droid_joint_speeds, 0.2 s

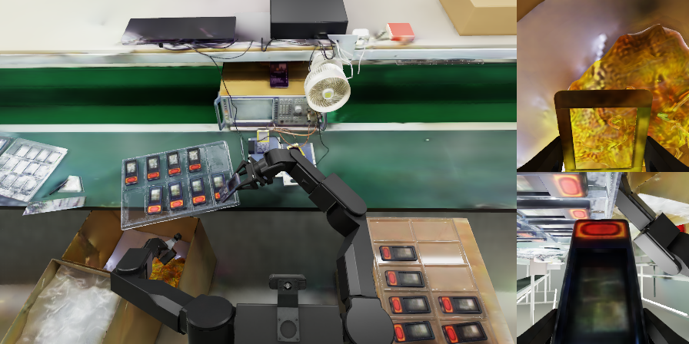R joints -83 2 68 -49 90 -59 -51, 489 164 898, -23 85 -47, -97 -26 0, 53. L joints 49 -57 -96 50 52 -27 -25, 381 533 415, 15 7 -99, -67 -73 -15, 52. Camera -123 48 1860, 56 3 -83, 2 -100 -3

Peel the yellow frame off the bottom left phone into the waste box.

[0.00, 0.00, 0.00, 0.00, 0.00, 0.00, 0.00, 0.58, -0.18, 0.33, -0.04, -0.52, -0.05, 0.02, 0.30, 0.50]
